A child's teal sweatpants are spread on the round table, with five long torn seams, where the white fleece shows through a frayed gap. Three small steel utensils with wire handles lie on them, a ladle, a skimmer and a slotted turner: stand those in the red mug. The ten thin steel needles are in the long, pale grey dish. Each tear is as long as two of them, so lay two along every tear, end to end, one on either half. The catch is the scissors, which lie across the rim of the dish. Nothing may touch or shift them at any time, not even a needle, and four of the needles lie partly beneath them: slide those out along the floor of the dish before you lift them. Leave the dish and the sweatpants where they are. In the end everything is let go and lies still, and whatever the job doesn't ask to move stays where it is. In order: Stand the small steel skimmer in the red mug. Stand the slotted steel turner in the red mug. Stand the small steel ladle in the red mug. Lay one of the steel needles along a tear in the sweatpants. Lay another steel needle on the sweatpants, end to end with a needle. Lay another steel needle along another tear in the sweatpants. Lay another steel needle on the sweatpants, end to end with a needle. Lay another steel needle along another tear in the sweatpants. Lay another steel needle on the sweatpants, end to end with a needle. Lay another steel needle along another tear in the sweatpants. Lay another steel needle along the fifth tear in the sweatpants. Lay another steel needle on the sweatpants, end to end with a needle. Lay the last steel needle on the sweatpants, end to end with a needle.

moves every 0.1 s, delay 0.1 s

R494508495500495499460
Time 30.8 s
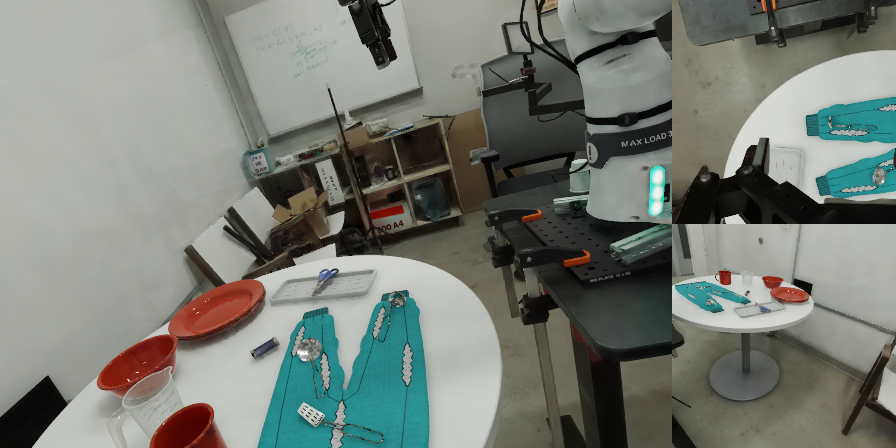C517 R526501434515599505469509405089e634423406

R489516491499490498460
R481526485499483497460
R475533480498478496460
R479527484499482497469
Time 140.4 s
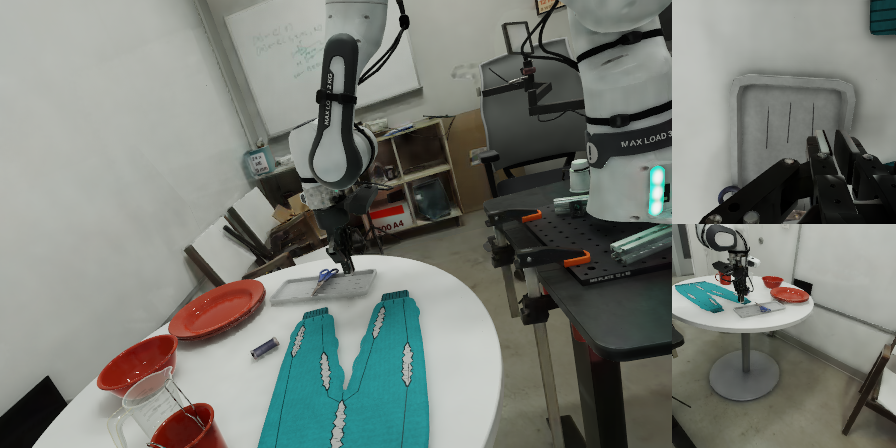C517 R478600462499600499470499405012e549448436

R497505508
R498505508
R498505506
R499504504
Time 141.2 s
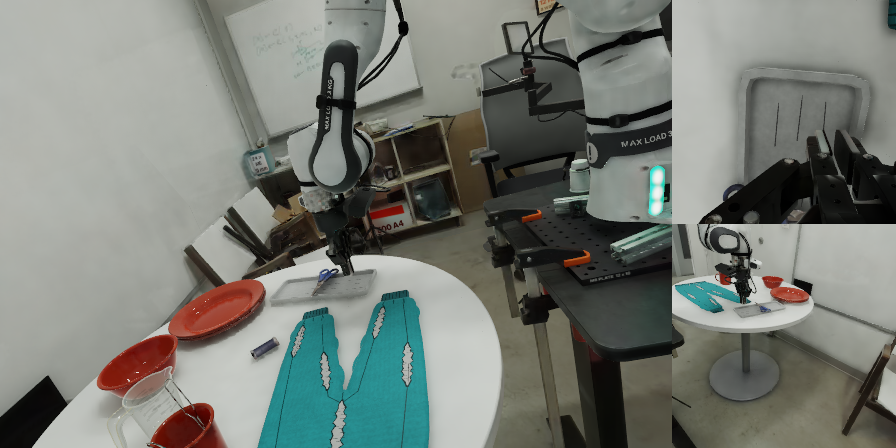C517 R478602465500600500472500404012e547450438

R501499499
hold
hold
hold
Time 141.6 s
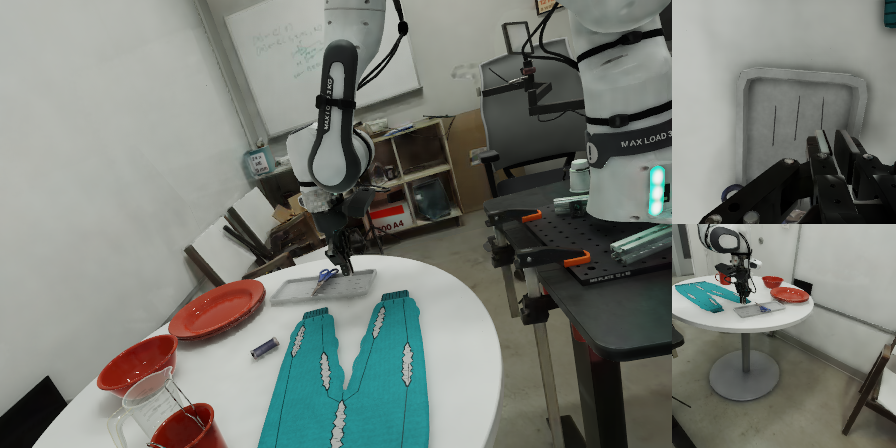C517 R477602464500600500471500404012e547450438

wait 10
R502507500
R502513500
R502516500
R500519501500501501500
R498519502
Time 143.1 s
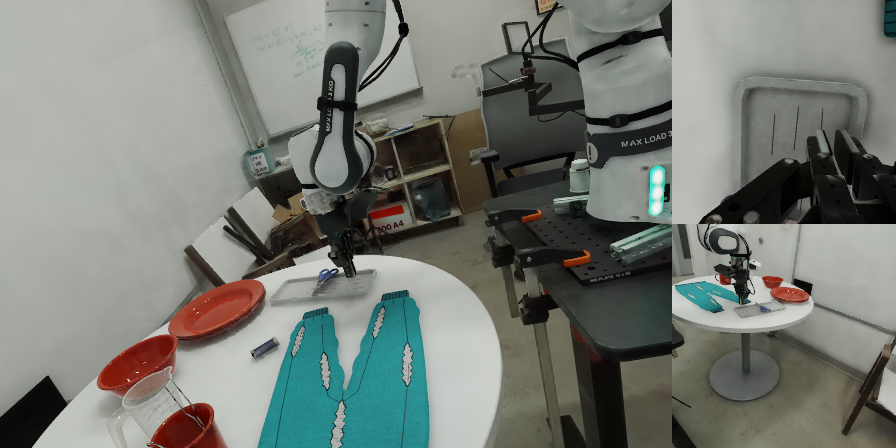C517 R479604464502600499471500404012e547450438

R496518503
R495515503
R493514503
R492513503
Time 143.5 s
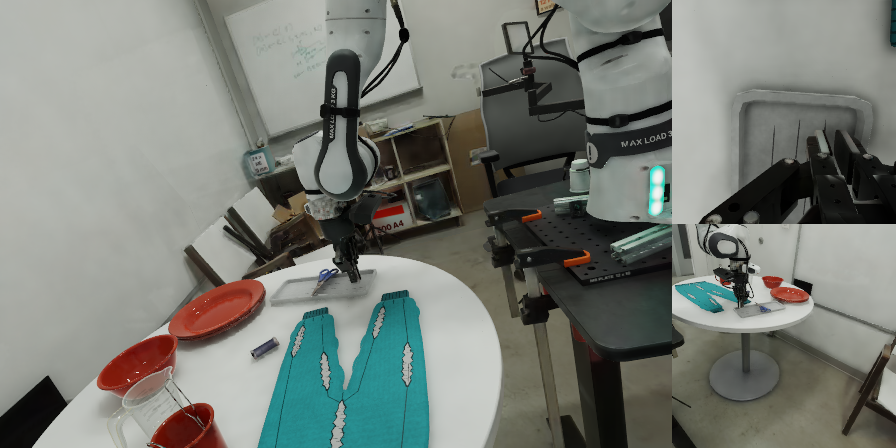C517 R481607463502600499471499404012e546452438

R492512504
R491511504
R491511504
R490510505
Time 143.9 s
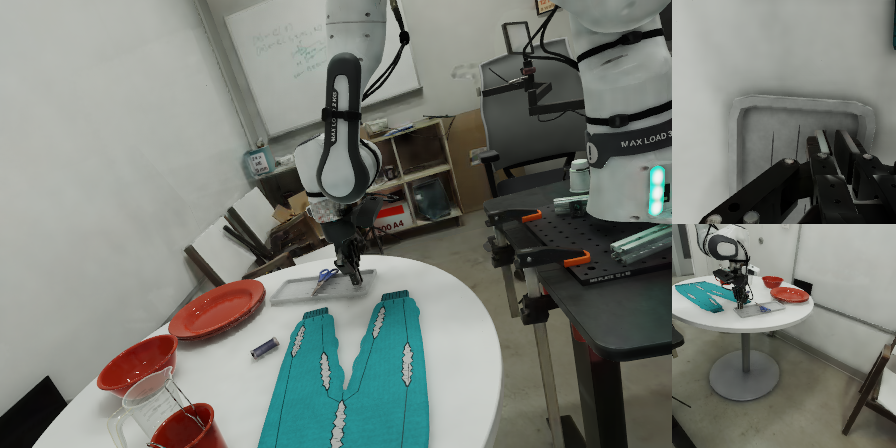C517 R481609463502600499471499404012e545453439

R490509505
R490509505
R490509505
R490509505
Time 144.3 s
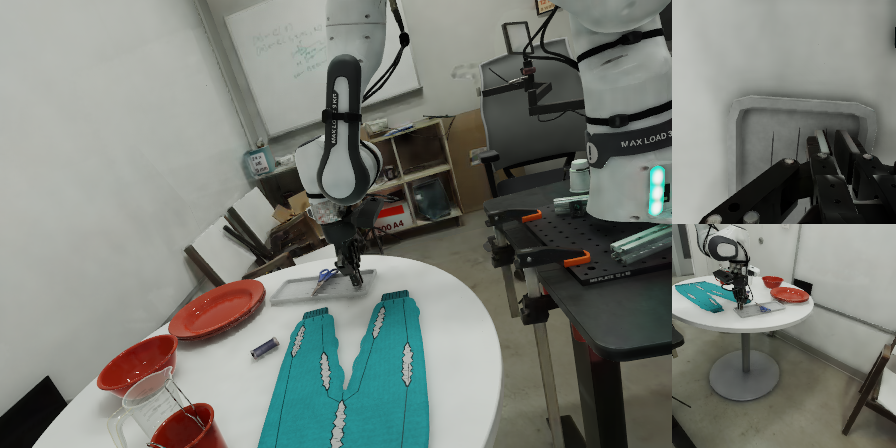C517 R481609463502600499471499404012e545454439

R492508504
R495506503
R496504502
R497502502
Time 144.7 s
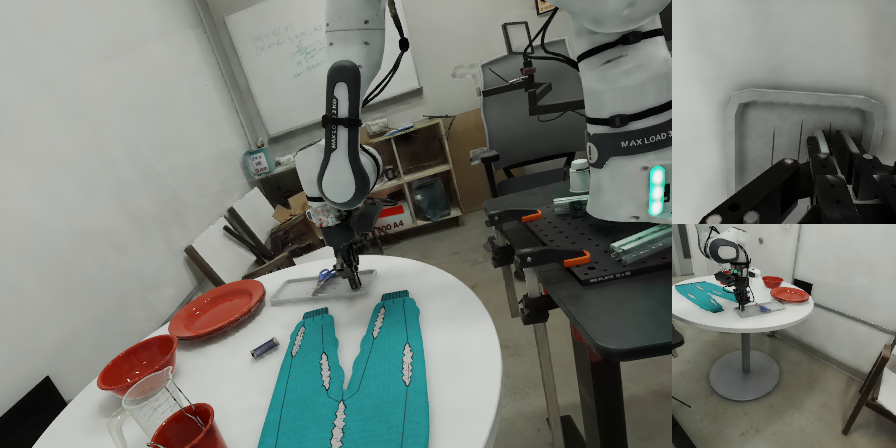C517 R479611464500600499470499404012e544455439

R497501501
R499501500
R499501500
hold
